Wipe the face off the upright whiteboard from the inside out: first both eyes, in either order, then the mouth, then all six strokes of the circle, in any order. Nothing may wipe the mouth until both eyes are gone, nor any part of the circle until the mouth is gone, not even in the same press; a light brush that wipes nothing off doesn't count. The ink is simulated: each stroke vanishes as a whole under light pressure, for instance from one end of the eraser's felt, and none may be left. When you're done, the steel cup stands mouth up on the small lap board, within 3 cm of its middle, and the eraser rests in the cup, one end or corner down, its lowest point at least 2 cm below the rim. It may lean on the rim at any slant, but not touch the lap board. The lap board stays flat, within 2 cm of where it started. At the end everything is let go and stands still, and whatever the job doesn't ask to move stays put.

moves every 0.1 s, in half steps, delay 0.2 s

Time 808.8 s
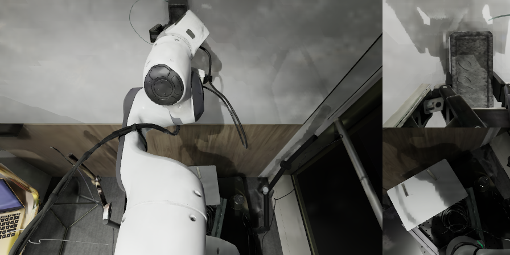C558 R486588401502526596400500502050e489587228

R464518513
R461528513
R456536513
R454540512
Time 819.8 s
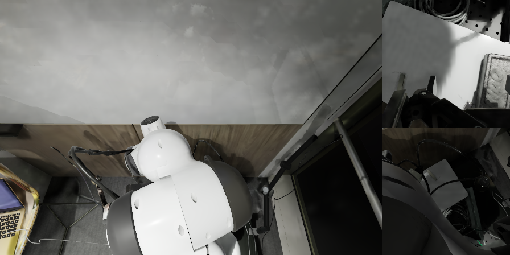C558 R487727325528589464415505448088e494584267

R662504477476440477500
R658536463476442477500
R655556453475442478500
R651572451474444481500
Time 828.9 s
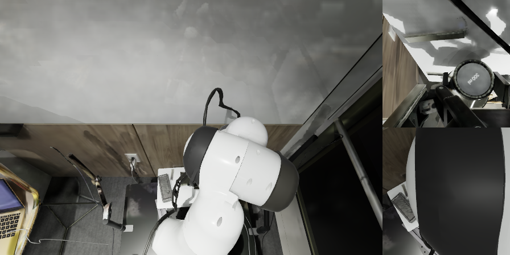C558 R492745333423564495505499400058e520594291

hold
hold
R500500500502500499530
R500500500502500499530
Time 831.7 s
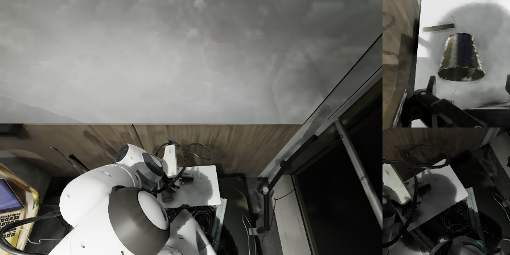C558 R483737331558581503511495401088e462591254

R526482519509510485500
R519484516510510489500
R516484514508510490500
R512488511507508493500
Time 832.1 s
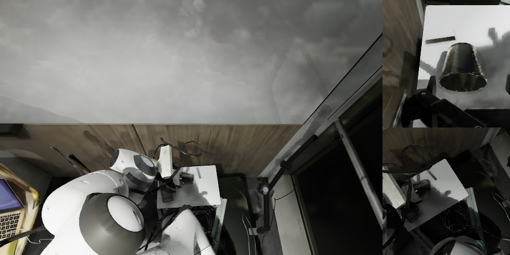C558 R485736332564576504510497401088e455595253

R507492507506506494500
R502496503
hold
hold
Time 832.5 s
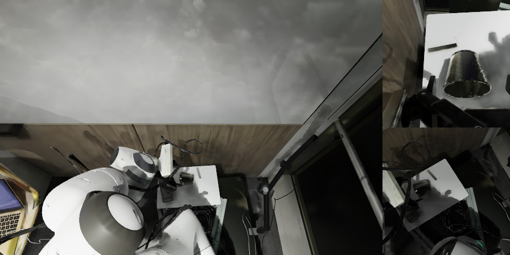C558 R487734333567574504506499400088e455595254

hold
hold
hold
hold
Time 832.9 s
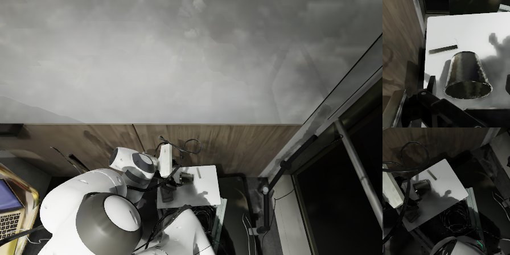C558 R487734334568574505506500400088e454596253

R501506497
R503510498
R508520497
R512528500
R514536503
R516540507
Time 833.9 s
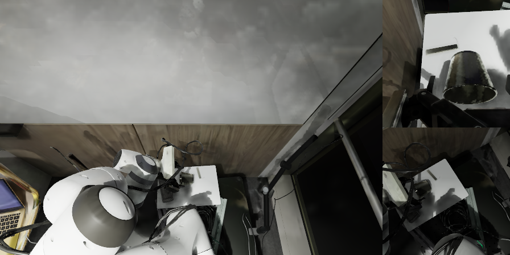C558 R490740334568573504507499400088e450599258

R506526501503504505500
R501518502503502505500
R497512502503502505500
R494510501503502505500
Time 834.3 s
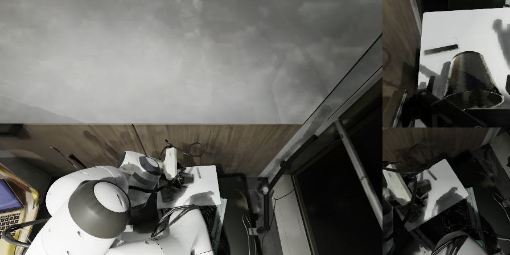C558 R492743334569572503506499400088e447601260

R494510501501502506500
R494510501501502506500
R497508502
R500504500
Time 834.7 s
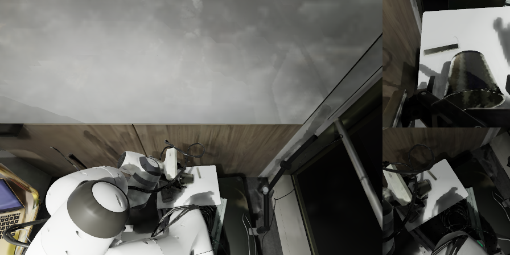C558 R492744334568573503505499400088e446602260

hold
hold
hold
hold
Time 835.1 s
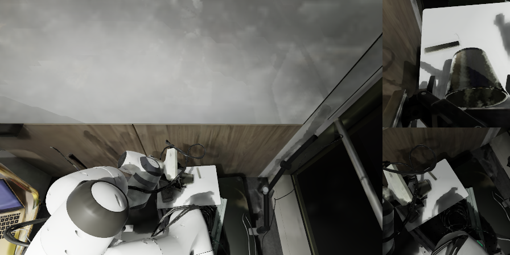C558 R491745334567574503505500400088e446602261

R501500497500500500460
R500500500500500500460
R500500500500500500460
R500500500500500500460
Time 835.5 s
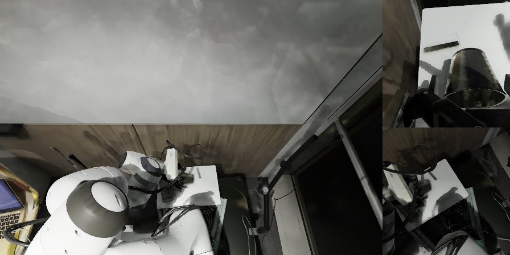C558 R492745334567574503505500400074e446602261

R500500500500500500460
R500500500500500500460
R500500500500500500460
hold
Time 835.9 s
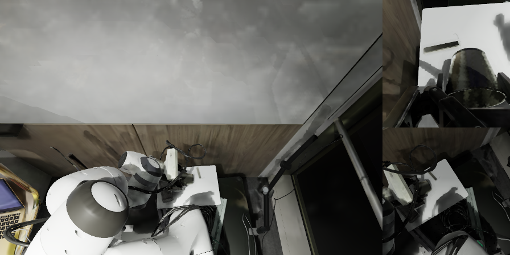C558 R492745334567574503505500400070e446602260

R500490500499500503490
R500480500501500506490
R499462498500500514490
R497444495499502522490
R493450485497502540490
R491464475493504556490
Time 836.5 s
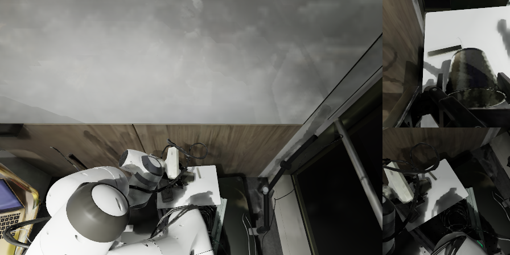C558 R493740336565576505505502400070e451599258

R490488461488504576490
R491506451486504587490
R488518451484504595490e676442511
R487518452485506601490e660458511
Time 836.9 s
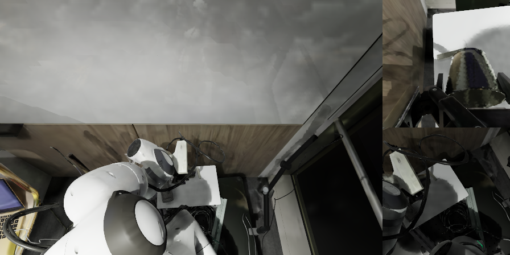C558 R493733337543590505503504400070e467589254

R491514459489506603490e645470513
R493510462491504607490e630480520
R493508466495504609490e617488533
R493506466494504612490e607494554
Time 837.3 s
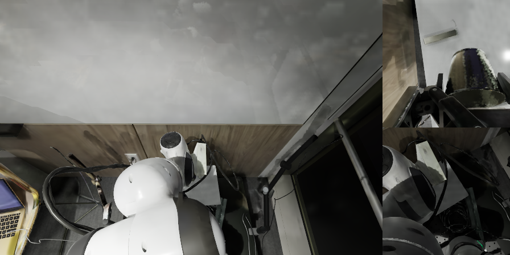C558 R493733333504600500498500400070e485584254

R488508470494504605490e598500574
R484506482497502598490e590506595
R486516497498502572490
R487530501496498547490
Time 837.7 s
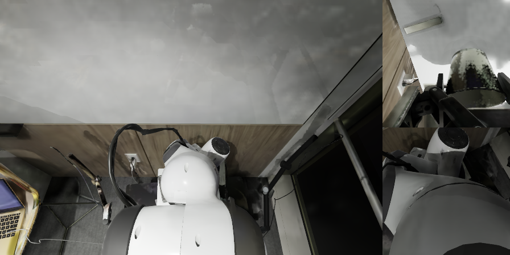C558 R494733328457590500495497400070e497583259

R481542500494496528490
R478546499493494519490
R480540498494496513490
R485534498495496510490
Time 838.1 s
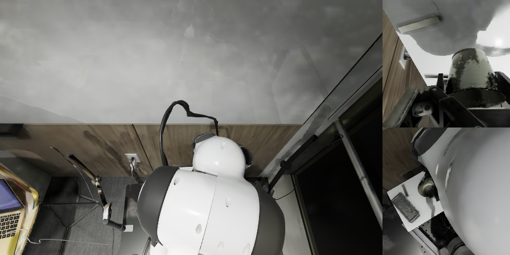C558 R494738329443582501494497400070e505584270

R488528496495496508490
R491522496496498505490
R491516496496498505490
R490510495
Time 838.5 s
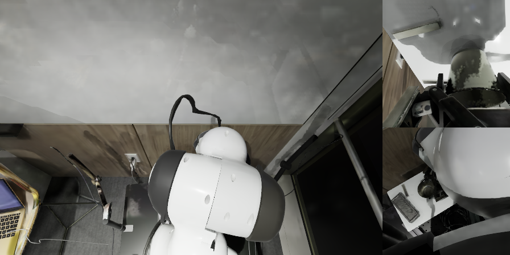C558 R494742329441581500495496400070e507586276

R490506495
R490504495
R490504495
R490504495
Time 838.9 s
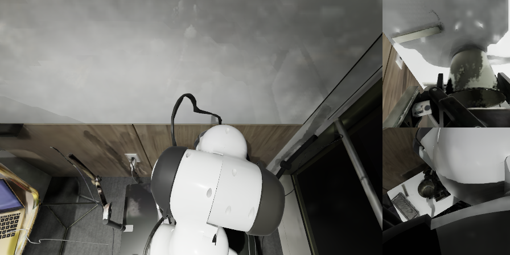C558 R494743329441581499495495400070e508586278

R492502495
R493500497
R496498498
hold
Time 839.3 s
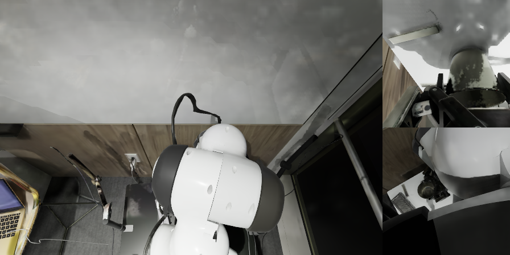C558 R493743329440580498496494400070e508587279

hold
hold
R500498500500500500518
R500498500500500500518
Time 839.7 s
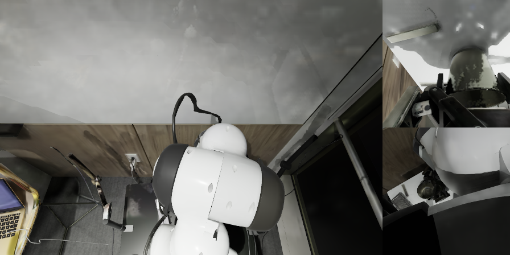C558 R492743328439580498496494400070e508587280

R500498500502500499518
R500498500502500499512
R504492500
R506486499
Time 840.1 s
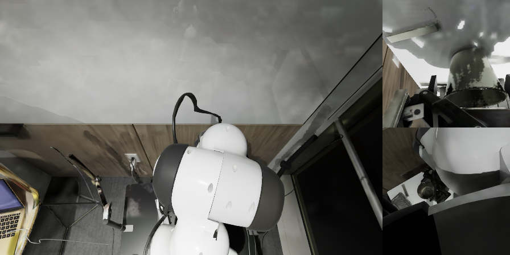C558 R492743328439579498496494400088e508587279

R512474500
R516460499
R521450499
R524442497
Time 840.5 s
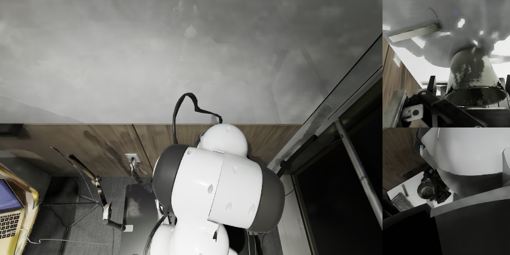C558 R493742329439579499496495400088e508586278

R522440493494504494500
R518440491492506491500
R498442485480518475500
R479442478470530460500
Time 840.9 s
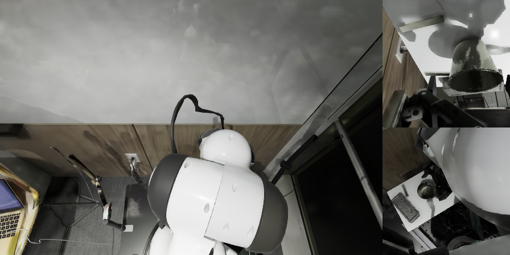C558 R495735330439579498496495400088e505584270

R454444472459542441500
R442444470452548426500
R440454471447556415500
R444464471446562409500e421506429
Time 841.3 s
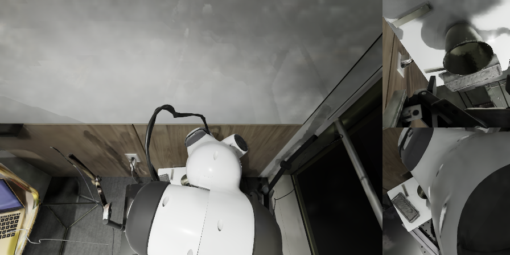C558 R489727329453587490480478405088e499583259

R447480472443566404500e440504490
R445492475439570401500e466504554
R444506483437572398500e496506623
R443518491436572401500e532516687
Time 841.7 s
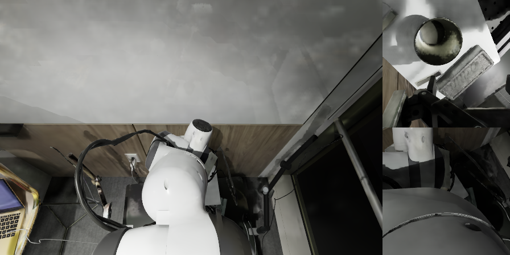C558 R481723325481595475450469419088e491583252

R453524501448560420500e543516690
R446538508445560419500e567540741
R440550509444562417500e575574776
R439552512448556428500e569594766
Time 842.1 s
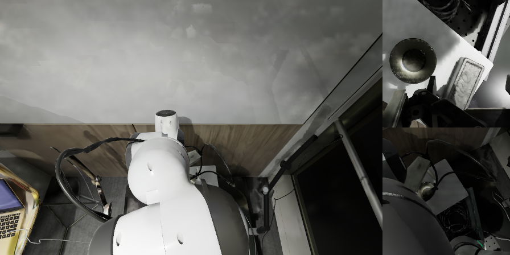C558 R475723321508588453421477444088e492585266

R438550517453552440500e557608740
R456540520469536461500
R473528521482520476500
R491516520493508485500
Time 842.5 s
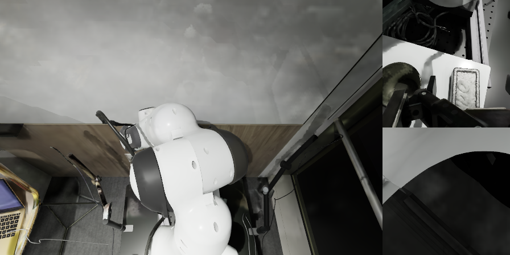C558 R467728319518570430405494470088e498592292

R498502515500502488500
R501496513504500491500
R505496511505498490500
R504498507505498492500
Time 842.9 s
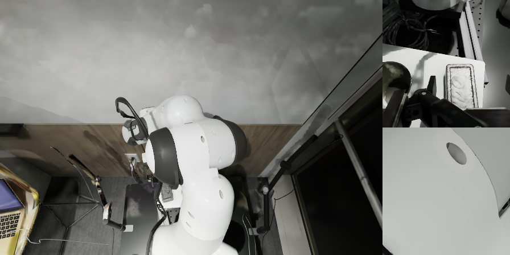C558 R466730321517566426404496474088e500598302

R502500503
hold
hold
hold
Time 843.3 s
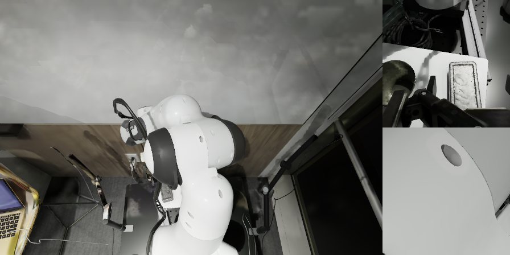C558 R466730322520566428404499473088e500598302

hold
R499510498
R501520497
R501542497
R498564497499500503500
R498578497
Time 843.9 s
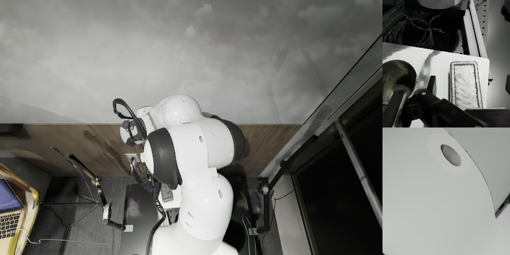C558 R467731322521566428404500472088e500599304

R497584495
R498578497499502506490
R496568500500502504490
R495556503501502502489
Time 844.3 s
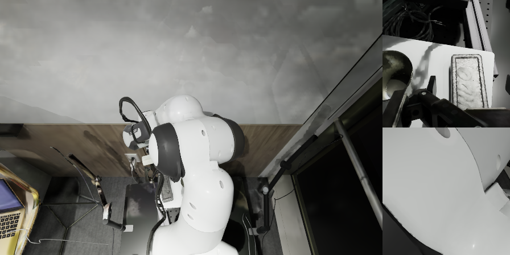C558 R467739321521566428404499472085e501603308

R496546505
R494534506
R496526505
R497520507
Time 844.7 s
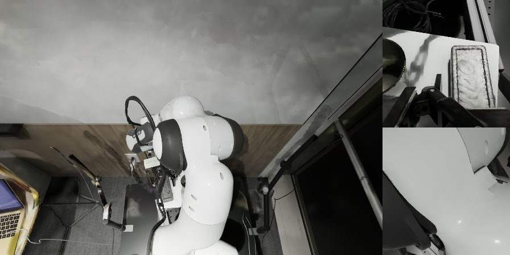C558 R467745321520566428404499472074e502606312

R497516507
R499516506
R499516506
R499514503
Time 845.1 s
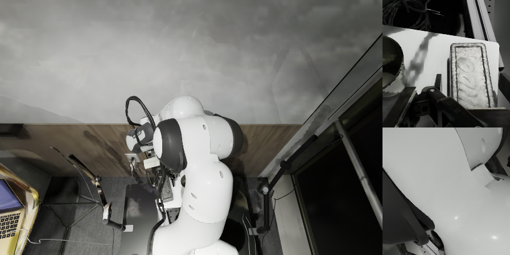C558 R466746321520566428404499472074e502607313

R498510501
R498506501
hold
hold
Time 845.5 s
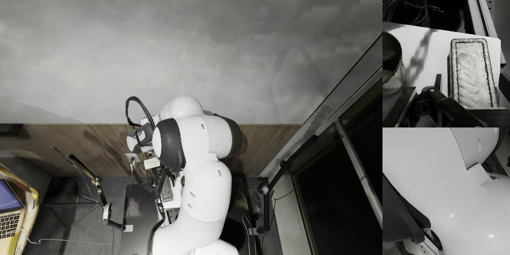C558 R466747321520567428404499473074e501608313

hold
R500498500498500501460
R500498500498500501460
R501498497498500501460
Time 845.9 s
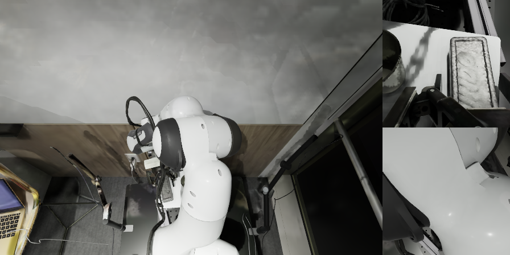C558 R466748322519567428404499473071e501608313

R501498497498500501460
R501498497498500501460
R501498497498500501460
R501498497498500501460
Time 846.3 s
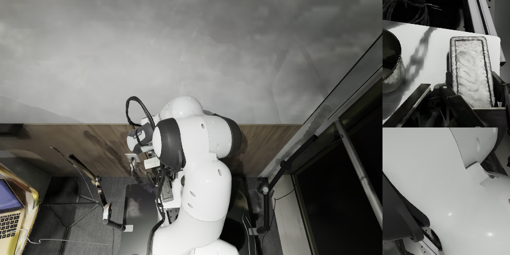C558 R466748322519567428404499473051e501608313

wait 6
R501484497
R499470498
R500440500503504498490
R499410503508508497490
